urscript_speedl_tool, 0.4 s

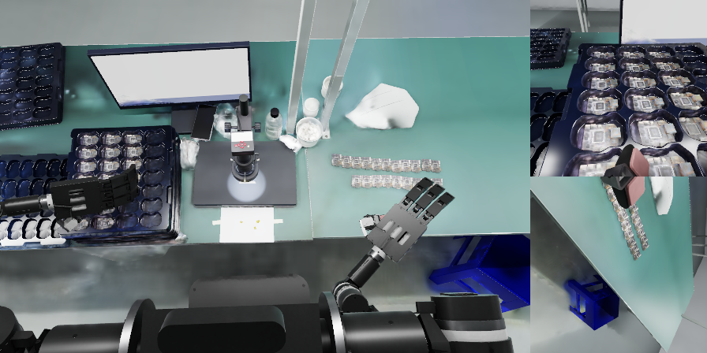R 424 1192 307, -3 36 93, 100 1 3, 117, tips -37 84 167, 68 210 227, 65 238 202, 64 257 170. L -553 1262 398, 28 94 -21, -53 -3 -85, 115, tips -31 -93 163, 49 -213 208, 44 -241 185, 43 -259 152. Camera 1466, 1 94 34, 100 -1 0

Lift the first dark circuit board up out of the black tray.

speedl(in_tool([0.000, 0.000, 0.000, 0.00, 0.00, 0.00]), a=5) # right
rq_move(0) # right
set_thumb([0.000, 0.000, 0.000]) # right
set_index([0.000, 0.000, 0.000]) # right
set_middle([0.000, 0.000, 0.000]) # right
set_ring([0.000, 0.000, 0.000]) # right
speedl(in_tool([-0.001, -0.003, 0.016, 0.00, 0.00, 0.00]), a=5) # left
rq_move(15) # left
set_thumb([0.000, 0.000, 0.000]) # left
set_index([0.000, 0.000, 0.000]) # left
set_middle([0.000, 0.000, 0.000]) # left
set_ring([0.000, 0.000, 0.000]) # left
